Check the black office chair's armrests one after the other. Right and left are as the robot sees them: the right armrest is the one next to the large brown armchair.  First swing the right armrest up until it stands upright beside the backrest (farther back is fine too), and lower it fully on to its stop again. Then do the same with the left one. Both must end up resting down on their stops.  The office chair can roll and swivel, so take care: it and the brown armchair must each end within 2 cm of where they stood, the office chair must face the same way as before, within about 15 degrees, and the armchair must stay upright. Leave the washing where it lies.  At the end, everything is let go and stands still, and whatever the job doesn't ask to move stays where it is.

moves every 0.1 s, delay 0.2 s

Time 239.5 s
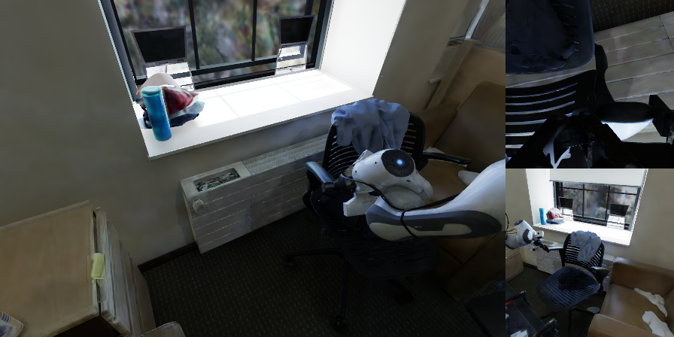C541 R575660402492583555401500486054e637546290

R499503501
R499503501
R499503501
R499503501
R499503501
R499503501
R499503501
R499503501
R499503501
R499503501
R500490499504500500490
R502477496507500501490
R501467499511500501490
R501457502513499502490
R500451504515499502490
R500449506516499502490
R499450508517500503490
R499452509517500503490
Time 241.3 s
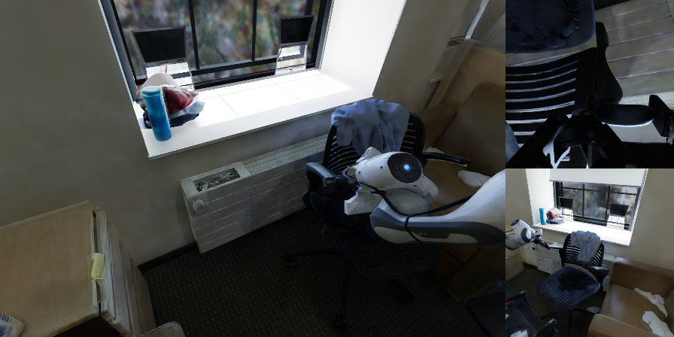C541 R575652405490576564401500486054e636547284

R498455511517500503490
R497455513518500504490
R497454516519500505490
R496452518519501506490
R495451520519501507490
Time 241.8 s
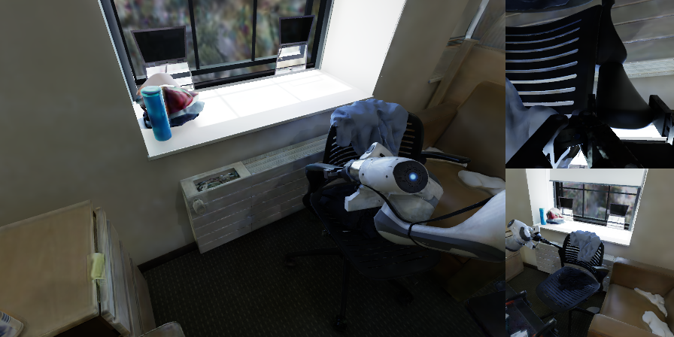C541 R575643409490563577401503484055e635553276

R495449523520501507490
R494448526520501508490
R494448528520501508490
R493448530521501508490
R493449531521501507490
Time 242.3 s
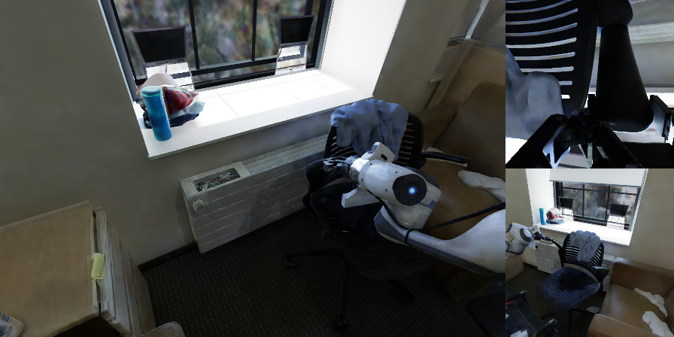C541 R574636415488549586401503484055e635564272

R494450531521501507490e504524509
R494451531520501506490
R494451531516500506490
R494450533512500505490
R494453532508500504490
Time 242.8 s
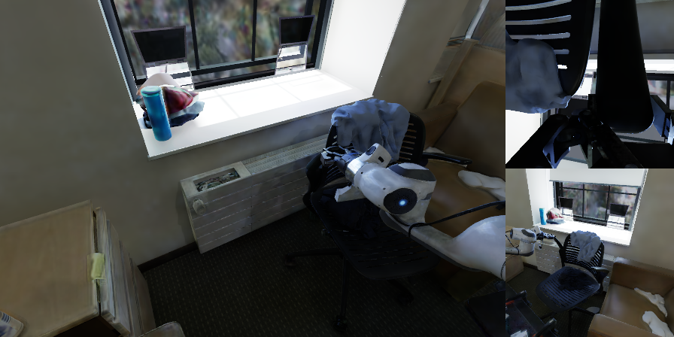C541 R572630424486529595401502485054e638577274

R494457530505500502490
R495461527500501500490
R495464525495501499490
R496467525491501498490
R496468524488501497490
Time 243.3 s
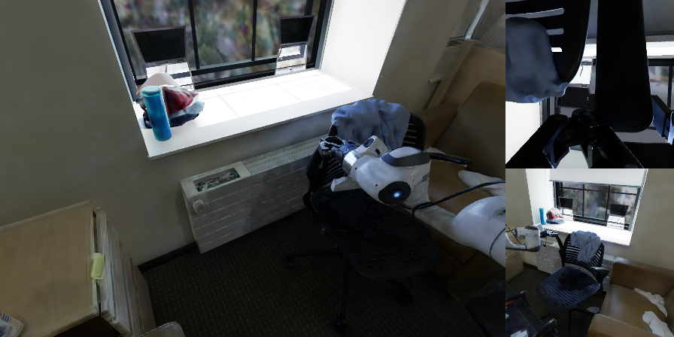C541 R571625432485525596401500485054e638575281

R496470524488500497490
R496471522489500497490
R497474521490500498490e506443537
R497476520490500498490e508448537
R497477519490500498490
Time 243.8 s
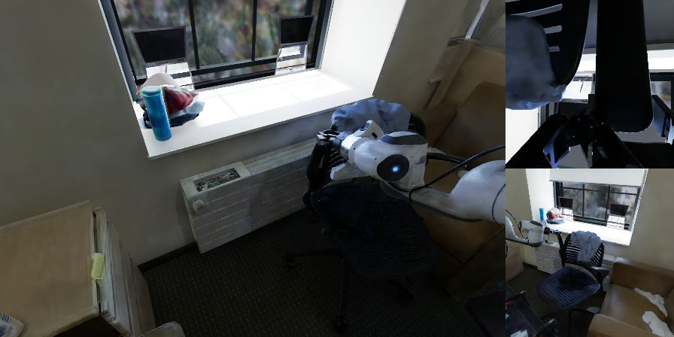C541 R570623437486535592401499485054e637564290

R498479519491500498490
R498480519491500498490
R498482518491500498490
R498484519491500498490
R499485518491500498490
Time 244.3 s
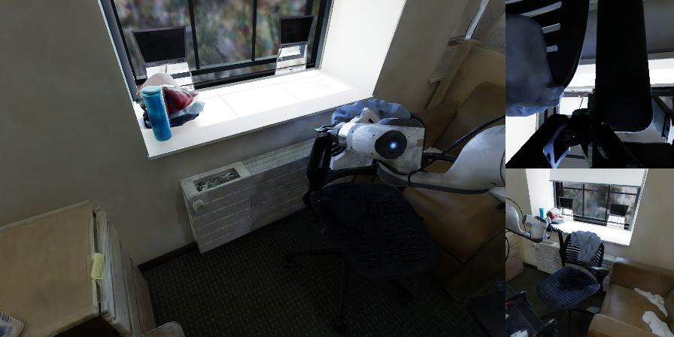C541 R570622443486547587401499485054e640553302

R499486518491500498490
R499488518491500498490
R500489518491500498490
R500490517491500497490
R500491517491500497490
